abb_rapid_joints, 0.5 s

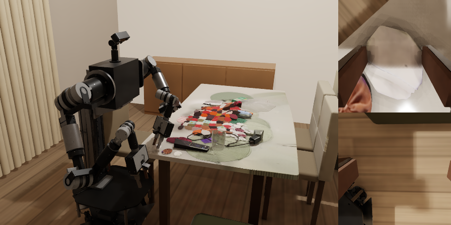R joints 122 -66 -86 -114 32 132 10, 394 -468 18, 21 2 -98, 0 -100 -2, 74. L joints -130 -117 161 -80 -49 96 41, 318 -117 38, -25 -31 -92, -77 64 0, 46. Camera 954 -1610 839, -33 88 -34, 94 35 0
T_ROB_R: MoveAbsJ [121.8,-65.6,-86.0,-113.8,31.6,132.4,10.2], vmax, fine, tool0;
T_ROB_R: g_MoveTo 74.0;
T_ROB_L: MoveAbsJ [-129.7,-116.5,161.0,-80.0,-48.9,96.1,40.8], vmax, fine, tool0;
T_ROB_L: g_MoveTo 46.5;

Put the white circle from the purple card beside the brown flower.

T_ROB_L: MoveAbsJ [-127.2,-116.5,160.9,-79.3,-46.8,95.7,42.2], vmax, fine, tool0;
T_ROB_L: g_MoveTo 45.3;
